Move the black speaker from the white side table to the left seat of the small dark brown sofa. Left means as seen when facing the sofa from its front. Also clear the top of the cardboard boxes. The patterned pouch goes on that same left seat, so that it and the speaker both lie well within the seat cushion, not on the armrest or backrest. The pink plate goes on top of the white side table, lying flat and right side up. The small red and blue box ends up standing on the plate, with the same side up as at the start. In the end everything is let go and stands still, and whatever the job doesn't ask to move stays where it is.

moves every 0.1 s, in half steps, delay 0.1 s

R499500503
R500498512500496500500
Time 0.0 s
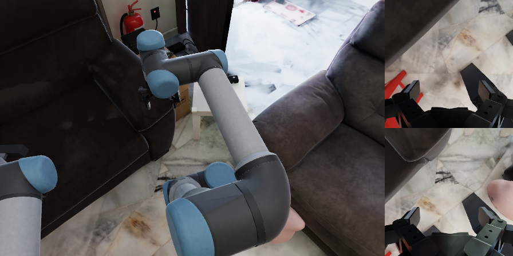C555 R470670391499600501600501500085 L378672308501600499600499500085

R500496528500492500500
R500494544500488500500
R501492560500484500500
R502492575499480498500
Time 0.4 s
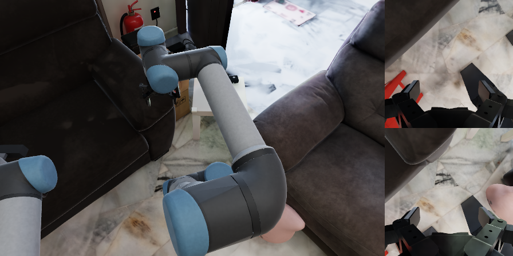C555 R470668398499600501600501507085 L378671308501600499600499500085

R506494589501476497500
R509496602501474497500
R511498614502470499500
R517502627499466498500
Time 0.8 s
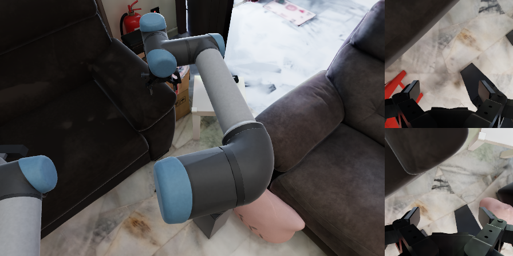C555 R471667415500600502597499523085 L378671308501600499600499500085

R523510637499464498500
R531516647499462498500
R539524653501462497500
R547532658501458497500
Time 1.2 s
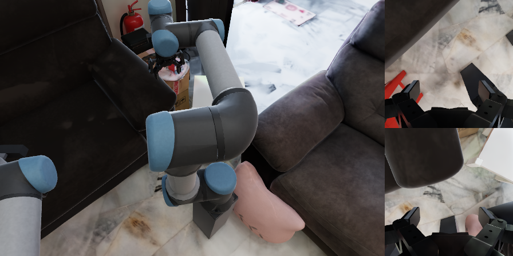C555 R476669441501600502589498545085 L378671308501600499600499500085

R555542660500458496500
R564552664498456497500
R573564664498456497500
R584572662498454497500
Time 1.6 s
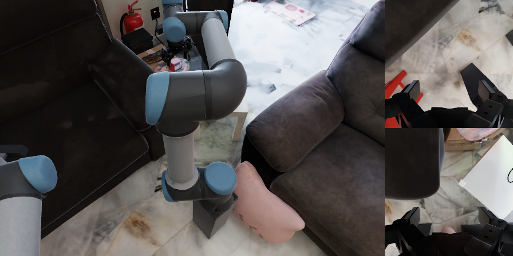C555 R487677471502600502574497567085 L378671308501600499600499500085

R592582657498454497500
R600592650498456497500
R605600643496456498500
R609606633496456498500
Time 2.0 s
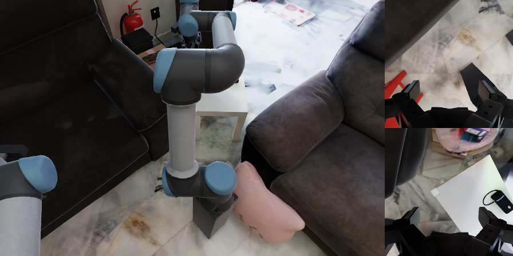C555 R504692498503600503552496585085 L378671308501600499600499500085

R614612623496456498500
R617618612498458497500
R616620599498460497500
R614622588496460498500
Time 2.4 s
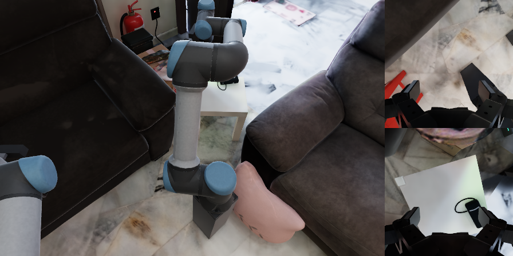C555 R524712519505600502528496596085 L378671308501600499600499500085

R611620574496462498500
R609618563496466498500
R602614551496468498500
R594606542496470498500
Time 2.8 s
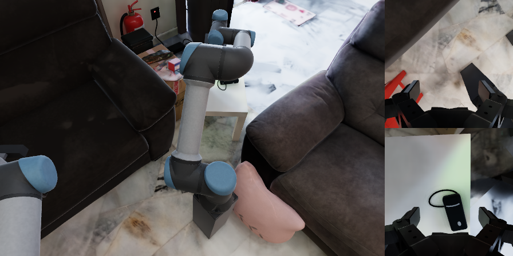C555 R543733532506600502505498600085 L378671308501600499600499500085

R584598532496474498500
R574588524496478498500
R561574517497482499500
R549562513497484499500
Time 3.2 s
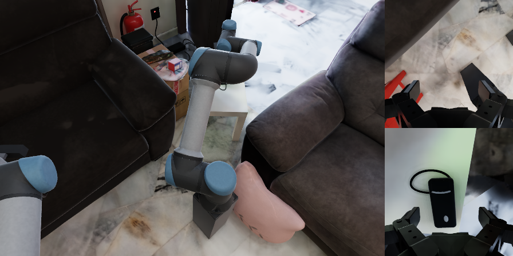C555 R557748537507600501490500600085 L378671308501600499600499500085

R537548508498488501500
R524532505498492501500
R512516500
R503508498
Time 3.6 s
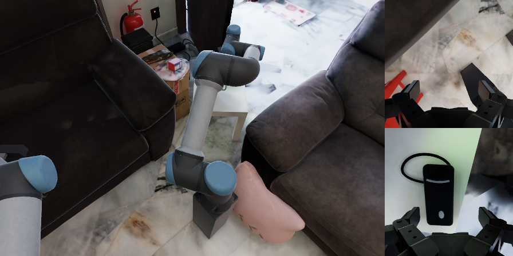C555 R561754539506600501484500599085 L378671308501600499600499500085

R502506496
R501506497
R501504497
R499504498
hold
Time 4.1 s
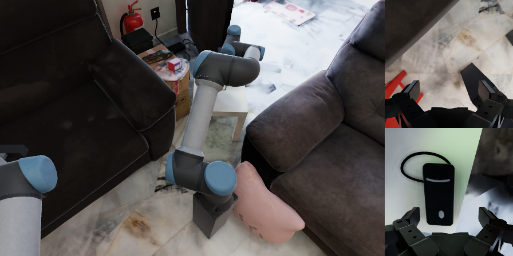C555 R562754538506600501484500599085 L378671308501600499600499500085

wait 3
R498532489
R494588474
R493610465
R495574475
R499524491
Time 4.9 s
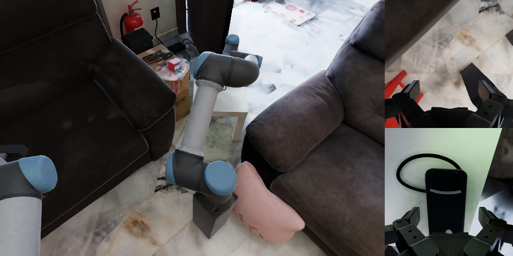C555 R561769534506600501484500599085 L378671308501600499600499500085

hold
hold
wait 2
R500498500500502500460
R500498500500502500460
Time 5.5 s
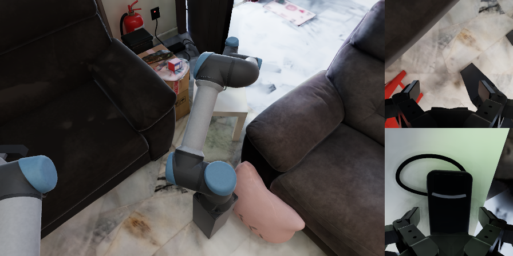C555 R561769534506600501485500599084 L378671308501600499600499500085

R500498500500500500460
R501498502502500499460
R501498502502500499460
R500498500500500500460
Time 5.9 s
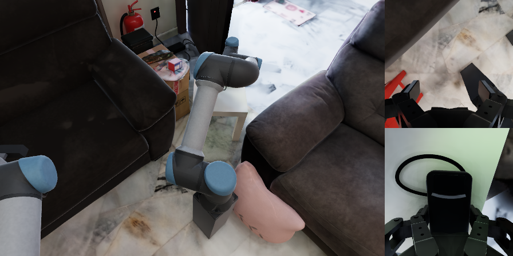C555 R561769534506600501485500599054 L378671308501600499600499500085

R500498500499500498460
hold
hold
hold
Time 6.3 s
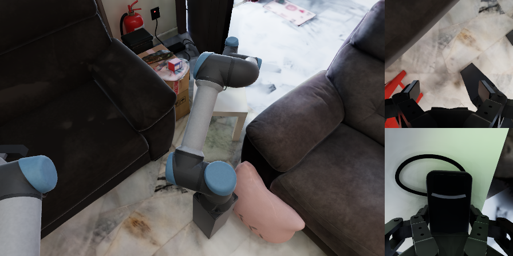C555 R561769534507600501485500599054 L378671308501600499600499500085

hold
R518482494500502500490
R571436475500508500490
R647366442500518500490
R714298395500526500490
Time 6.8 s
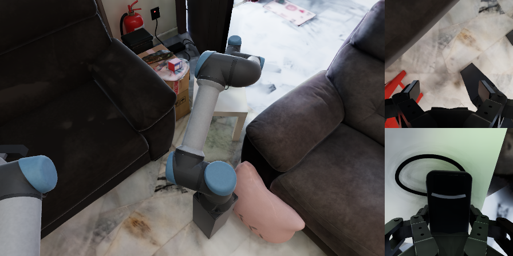C555 R572760530507600500490501599054 L378671308501600499600499500085

R657348419500520500490
R671324381502522499490
R686296330500528500490
R666316344502526499490
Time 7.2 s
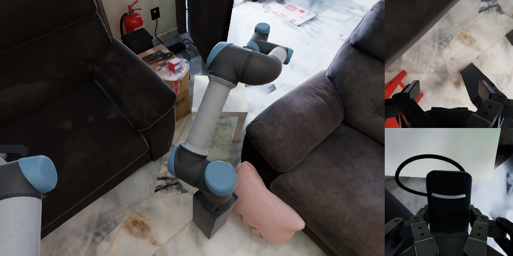C555 R606727507507600499505501600054 L378671308501600499600499500085

R644318318500528500490
R630308280502530499490
R611330302500526500490
R577350304502526499490
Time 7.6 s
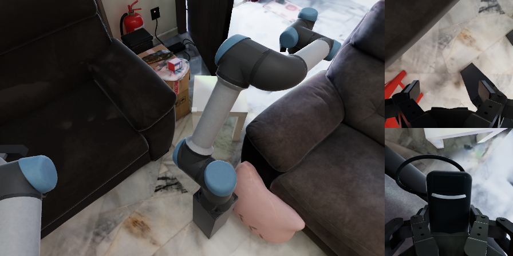C555 R631693471506600498523500597054 L378671308501600499600499500085

R551360296500526500490
R543376317502524499490
R518402350500518500490
R504424377500516500490
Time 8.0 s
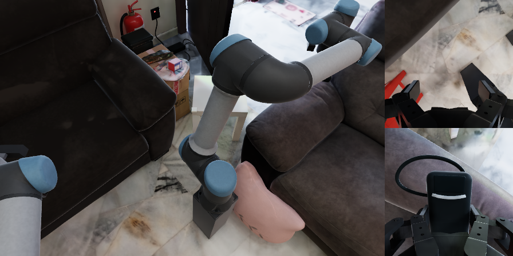C555 R637675444506600497535500594054 L378671308501600499600499500085

R502424373500516500490
R498464441502508499490
R498490485
R499498498
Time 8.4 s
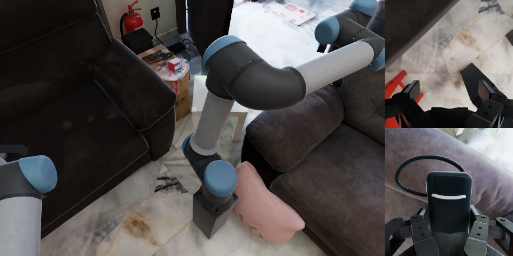C555 R638666428506600497542500591054 L378671308501600499600499500085

hold
R499496498
R499496498
hold
R525516488499506498490
R589566454500524500490
R673636400500550500490
R734702334500572500490
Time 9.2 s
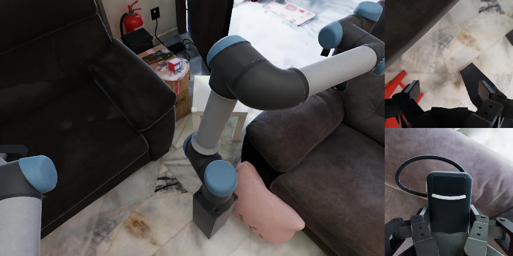C555 R651675421506600497553500585054 L378672308501600499600499500085

R662648372498552501490
R657670333498556501490
R649694296499564503490
R631674316500556500490
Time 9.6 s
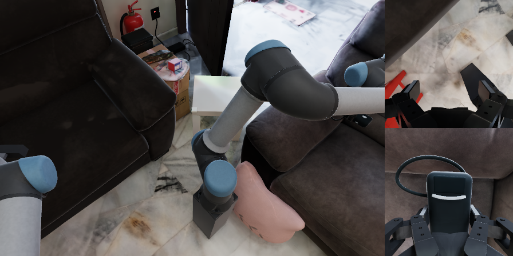C555 R684708390504600494581500558054 L378672308501600499600499500085

R590660322501552502490
R561642339500544500490
R558644331499546503490
R521570421498520501490
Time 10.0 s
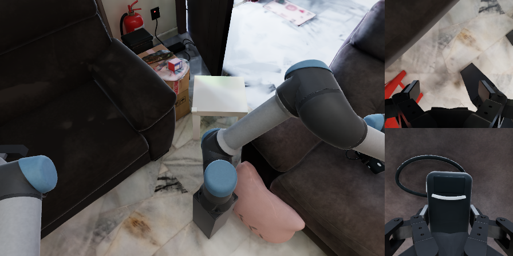C555 R699735359502600494595500531054 L378672308501600499600499500085

R504520479
R500506500
hold
hold
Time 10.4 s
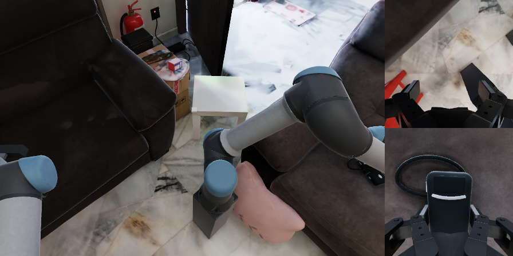C555 R699737356502600493596500529054 L378672308501600499600499500085

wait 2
R500504500500500500531
R500504500500500500531
R501492502511500503531
R499480503523500507524
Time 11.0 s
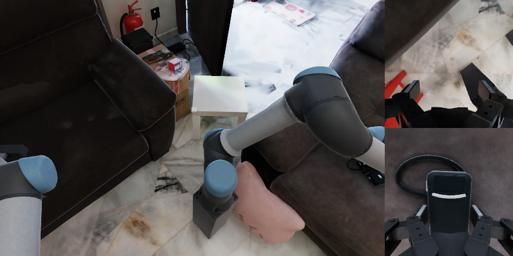C555 R699737356501600494596500529073 L378672308501600499600499500085

R499470503528500509512
R500464500528500509500
R502462499527500507500
R502460499529500506500
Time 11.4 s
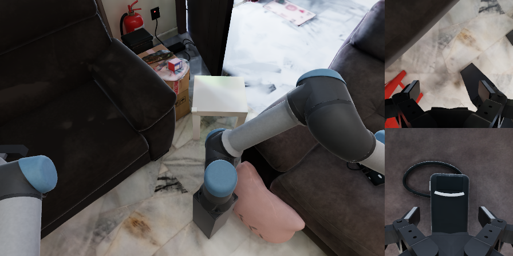C555 R699733357495599512596501529085 L378672308501600499600499500085

R502472499518502503500
R502482499507502500500
R502490496
R501492497
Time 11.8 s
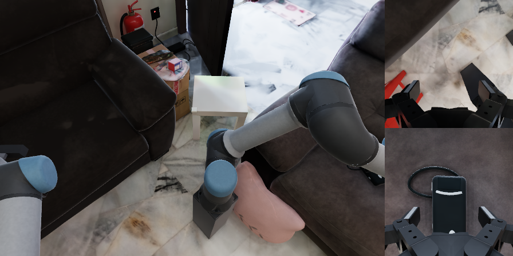C555 R699730357493598520596501528085 L378672308501600499600499500085

R502492499
R502492499
R502494499
hold
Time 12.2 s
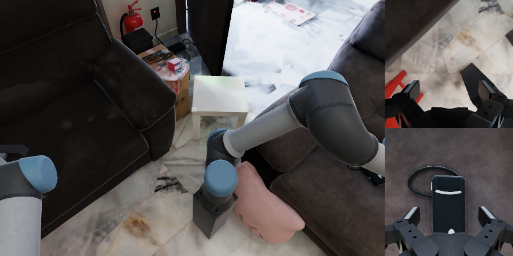C555 R699729357494598520596500528085 L378672308501600499600499500085

hold
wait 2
R487488517503498501500
R452460568514492504500
R400418638526486508500
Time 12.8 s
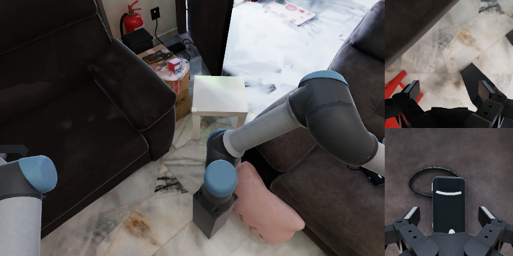C555 R697727360493597522596500529085 L378672308501600499600499500085

R340378701540480513500
R378412644528486512500
R344398657533484513500
R300380676538484517500
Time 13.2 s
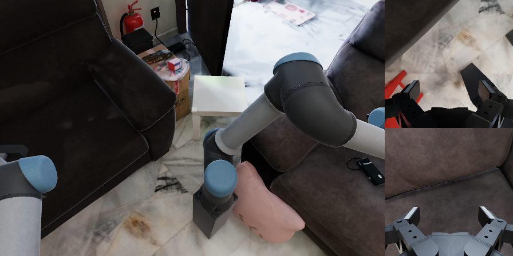C555 R674710387484591539593500538085 L378672308501600499600499500085

R319392658534486515500
R308394643535486516500
R282390635537486520500
R306402619533488517500
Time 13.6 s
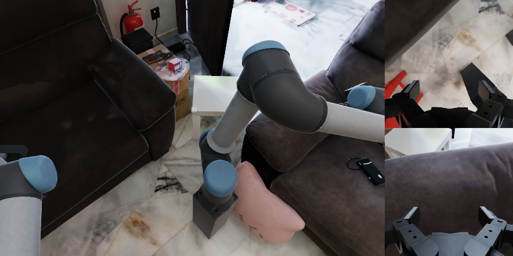C555 R635687418469575558588500547085 L378672308501600499600499500085

R322414591530492515500
R327424576528492516500
R298412582530490519500
R371446548520494514500
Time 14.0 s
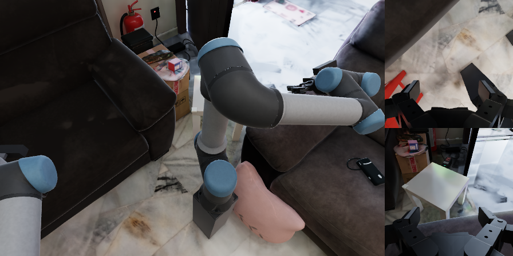C555 R602671433459559569586500551085 L378672308501600499600499500085

R442480520509498507500
R484498505
R498504501
R498504501
